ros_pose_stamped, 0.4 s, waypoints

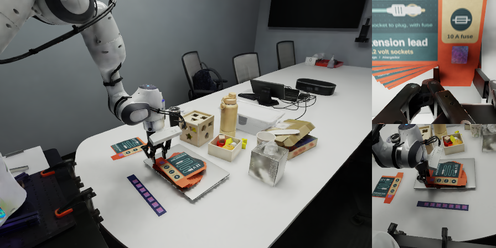R 549 56 52, 7 1 -100, -99 8 -6, 49. Camera 123 -661 629, 57 69 -44, 77 -64 -2
pose: {position: {x: 0.5491, y: 0.0558, z: 0.0523}, orientation: {x: -0.677, y: 0.735, z: -0.020, w: 0.026}}
gripper: {position: 0.0486}

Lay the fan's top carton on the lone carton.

pose: {position: {x: 0.5235, y: 0.1032, z: 0.0923}, orientation: {x: -0.735, y: 0.677, z: -0.014, w: 0.024}}
gripper: {position: 0.0388}
